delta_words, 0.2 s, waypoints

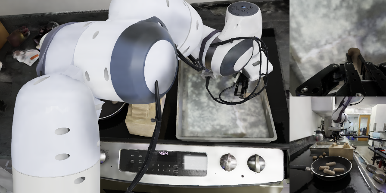R 182 813 569, 9 100 0, 37 -3 93, 15. Camera 872, -14 80 59, 99 17 0

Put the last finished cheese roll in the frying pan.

R left 89 up 58 near 10 tipnear 2 ccw 14 tipleft 1 close 15
